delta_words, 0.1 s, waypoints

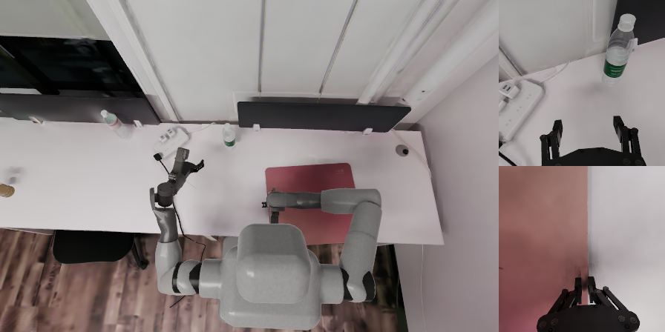R 97 1270 267, -4 99 15, -100 -3 -7, 10. L -251 1106 440, 25 57 79, 95 0 -30, 72. Camera 1300, 0 94 35, 100 0 0

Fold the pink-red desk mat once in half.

R right 9 up 41 away 3 tipleft 4 close 10
